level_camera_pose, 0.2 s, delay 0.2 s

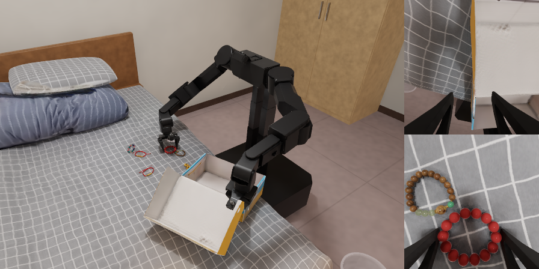R -192 1089 1438, 12 93 -36, -94 -1 -34, 77. L 142 860 792, -1 100 7, -86 -5 50, 49. Camera 1097, 0 56 83, 100 0 0
R452772610512593464406499466077 L536715448499600507414495550049

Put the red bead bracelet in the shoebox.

R452770610512592464406499466036 L536715448499600507414495550050
